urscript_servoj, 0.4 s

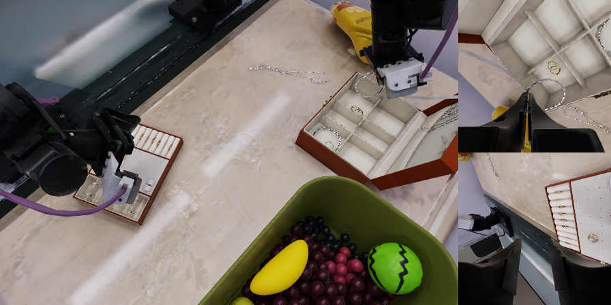R joints 5 73 40 -35 -46 23, 211 -154 125, 20 74 -64, -5 -64 -76, 39. L joints -6 123 107 -45 -2 41, 510 287 111, 46 -1 -89, -64 -69 -33, 2. Camera 543 -255 622, -30 34 -89, 75 66 0
servoj([0.0828, 1.2746, 0.7065, -0.6075, -0.8036, 0.3934]) # right
rq_move(141) # right
servoj([-0.1039, 2.1529, 1.8605, -0.7843, -0.0322, 0.7208]) # left
rq_move(248) # left

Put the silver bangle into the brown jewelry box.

rq_move(139) # right
servoj([-0.1012, 2.1422, 1.7964, -0.7310, -0.0292, 0.7220]) # left
rq_move(255) # left
